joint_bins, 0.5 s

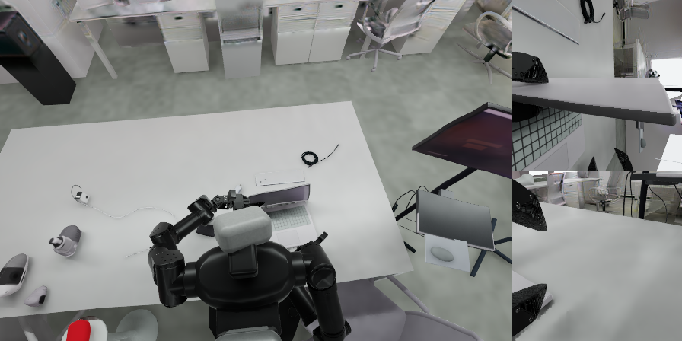R joints 44 -10 25 -133 -106 -78 -3, 193 -385 83, 51 -67 -54, -32 43 -84, 69. L joints -39 29 -72 -70 34 -14 -40, 409 -101 96, 2 -96 -27, -100 -1 -4, 5. Camera -107 -37 1415, 48 -3 -88, -9 -100 -2

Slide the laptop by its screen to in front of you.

128 128 128 128 128 128 128 190 122 126 131 148 141 125 98 0
